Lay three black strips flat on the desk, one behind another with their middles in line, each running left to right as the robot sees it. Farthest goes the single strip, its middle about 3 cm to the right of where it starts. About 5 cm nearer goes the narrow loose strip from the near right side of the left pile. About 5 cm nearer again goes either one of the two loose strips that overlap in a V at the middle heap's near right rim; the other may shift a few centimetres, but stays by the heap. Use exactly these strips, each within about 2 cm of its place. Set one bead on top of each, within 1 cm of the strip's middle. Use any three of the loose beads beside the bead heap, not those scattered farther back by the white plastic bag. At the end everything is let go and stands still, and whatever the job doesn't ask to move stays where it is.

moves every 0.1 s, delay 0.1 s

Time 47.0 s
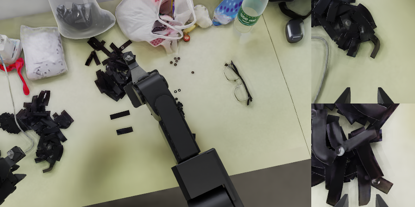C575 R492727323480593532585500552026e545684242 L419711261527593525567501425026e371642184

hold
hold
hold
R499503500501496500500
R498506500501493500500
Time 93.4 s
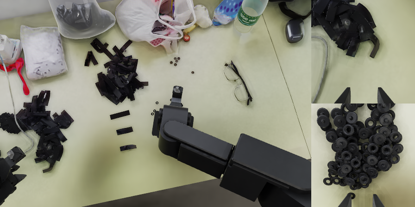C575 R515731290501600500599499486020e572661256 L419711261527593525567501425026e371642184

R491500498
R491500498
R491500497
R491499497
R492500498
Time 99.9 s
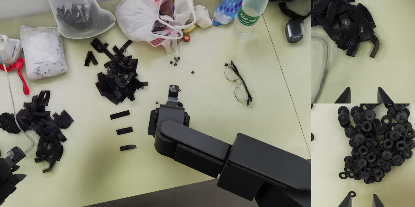C575 R512728291499600501599501486020e570660256 L419711261527593525567501425026e371642184

R491484518500503500500
R484487531500505500500
R480497536500506499500
R475502532499505500500
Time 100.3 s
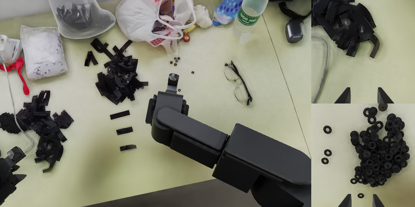C575 R509723298500600501598501482020e566655259 L419711261527593525567501425026e371642184

R483510523499505499500
R491512517499505499500
R496512508
R497511502
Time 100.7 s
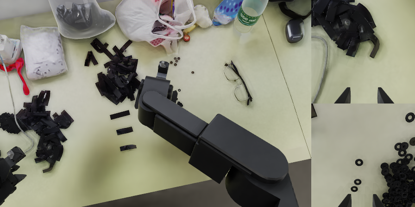C575 R504725307501600501598499479020e554654260 L419711261527593525567501425026e371642184

R495510498
R492510496
R491508495
R492507494
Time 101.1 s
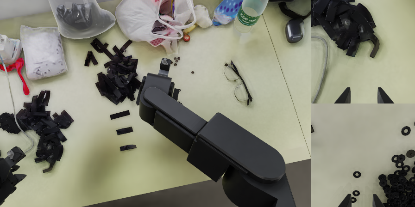C575 R505726309501600502597499477020e553654260 L419711261527593525567501425026e371642184

R493507493
R493507494
R494506494
R497504496
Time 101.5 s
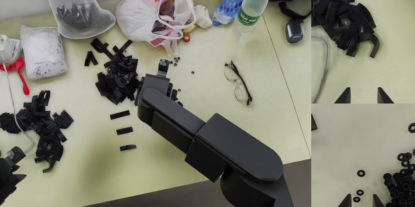C575 R503727308501600501597500478020e552655260 L419711261527593525567501425026e371642184

R500501499
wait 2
R501502498500504500500
R501504497500509500500
R499507497500506500500
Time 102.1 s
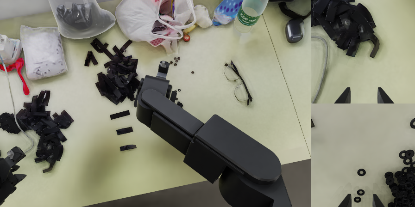C575 R504728308501600501596500473020e551656260 L419711261527593525567501425026e371642184

R496508497
R498506498
R500503500
hold
